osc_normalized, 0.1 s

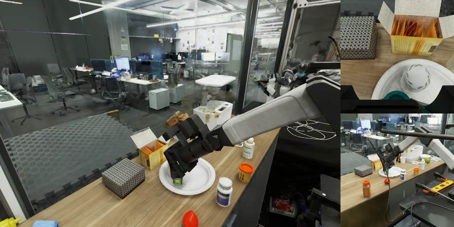R 610 43 49, 72 5 -69, 7 -100 0, 47. Camera 300 416 472, 63 -69 -36, -75 -66 -2

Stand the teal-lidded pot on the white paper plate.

[0.000, 0.000, 0.000, 0.000, 0.000, 0.000, 0.74]
